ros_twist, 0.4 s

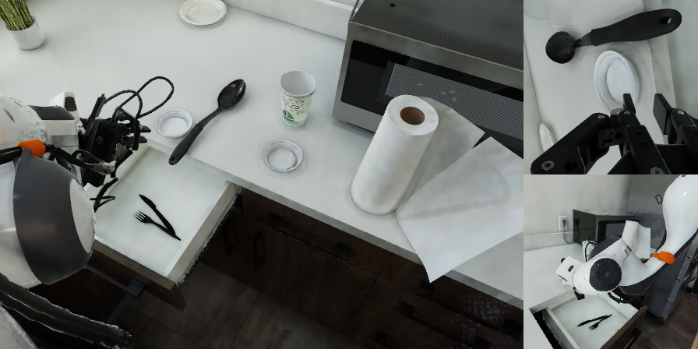R 560 432 53, 77 -21 -60, -58 14 -80, 26. Camera 164 -146 794, 49 30 -82, 52 -85 0

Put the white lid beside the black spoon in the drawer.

twist: {linear: {x: -0.002, y: 0.001, z: 0.002}, angular: {x: 0.00, y: 0.00, z: 0.00}}
gripper: {position: 0.026}
